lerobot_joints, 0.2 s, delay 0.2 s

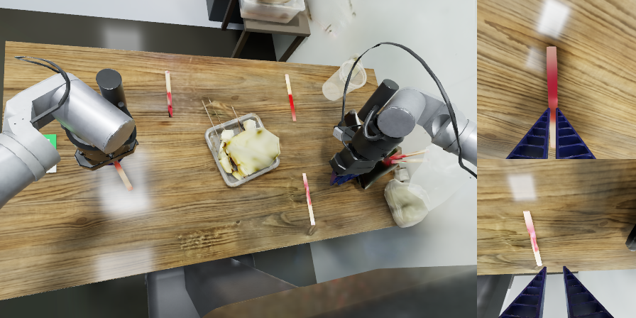R joints -49 -71 64 -97 -87 82 -53, 221 -327 89, -33 1 -94, -2 -100 0, 25. L joints -43 56 -55 -91 64 73 24, 338 263 35, 1 0 -100, 40 -92 0, 10. Camera 171 182 734, 20 -32 -93, -13 -95 30
{"right_j1.pos": -48.6, "right_j2.pos": -70.6, "right_j3.pos": 63.7, "right_j4.pos": -97.0, "right_j5.pos": -87.3, "right_j6.pos": 82.4, "right_j7.pos": -53.1, "right_grip.pos": 25, "left_j1.pos": -42.8, "left_j2.pos": 56.4, "left_j3.pos": -54.9, "left_j4.pos": -91.2, "left_j5.pos": 63.7, "left_j6.pos": 73.3, "left_j7.pos": 24.0, "left_grip.pos": 10}

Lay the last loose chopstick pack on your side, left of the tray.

{"right_j1.pos": -48.6, "right_j2.pos": -70.6, "right_j3.pos": 63.7, "right_j4.pos": -97.0, "right_j5.pos": -87.3, "right_j6.pos": 82.4, "right_j7.pos": -53.1, "right_grip.pos": 25, "left_j1.pos": -43.3, "left_j2.pos": 58.0, "left_j3.pos": -54.1, "left_j4.pos": -93.7, "left_j5.pos": 64.7, "left_j6.pos": 74.8, "left_j7.pos": 22.9, "left_grip.pos": 0}
